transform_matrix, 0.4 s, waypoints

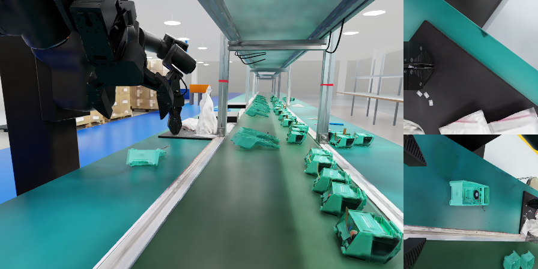R 290 -293 160, -14 63 -77, 98 21 -1, 108. L 163 332 20, 0 1 -100, 80 60 1, 5. Camera 560 -832 238, -22 96 -18, 97 23 0
right matrix: -0.156 0.978 -0.136 0.290 0.752 0.207 0.626 -0.293 0.640 -0.005 -0.768 0.160; gripper: 0.108
left matrix: -0.603 0.798 0.002 0.163 0.798 0.603 0.007 0.332 0.004 0.006 -1.000 0.020; gripper: 0.005

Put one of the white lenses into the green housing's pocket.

right matrix: -0.155 0.979 -0.135 0.290 0.753 0.205 0.626 -0.293 0.640 -0.005 -0.768 0.160
left matrix: -0.895 0.446 0.008 0.204 0.446 0.895 0.006 0.234 -0.005 0.009 -1.000 0.093; gripper: 0.000
